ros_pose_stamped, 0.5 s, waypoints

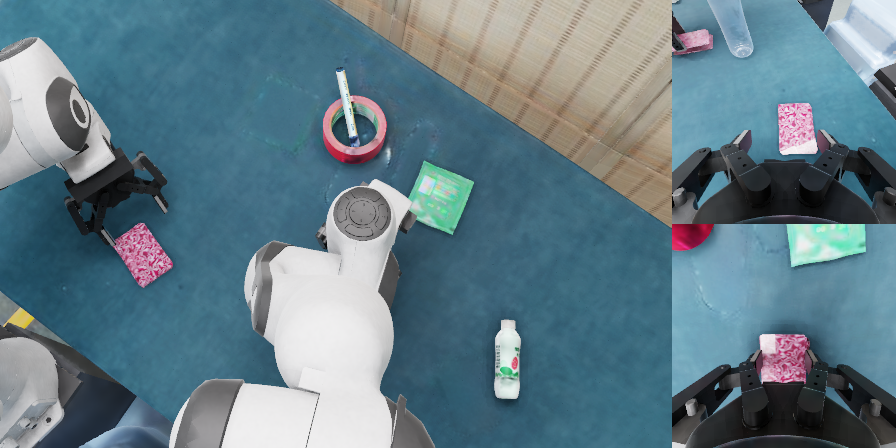R 436 -86 30, 2 1 -100, -1 -100 -1, 54. L 300 228 51, -23 -57 -79, -92 38 0, 85. Camera 184 -212 1374, 21 14 -97, 55 -84 0
right_pose: {position: {x: 0.4357, y: -0.0863, z: 0.0295}, orientation: {x: -1.000, y: 0.003, z: -0.009, w: 0.003}}
right_gripper: {position: 0.0536}
left_pose: {position: {x: 0.3004, y: 0.2284, z: 0.0509}, orientation: {x: 0.526, y: -0.785, z: 0.182, w: 0.271}}
left_gripper: {position: 0.0848}

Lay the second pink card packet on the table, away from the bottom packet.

right_pose: {position: {x: 0.4113, y: -0.1174, z: 0.0651}, orientation: {x: -1.000, y: 0.004, z: -0.001, w: 0.001}}
right_gripper: {position: 0.0135}
left_pose: {position: {x: 0.3759, y: 0.1935, z: 0.0890}, orientation: {x: 0.510, y: -0.831, z: 0.115, w: 0.188}}
left_gripper: {position: 0.0450}
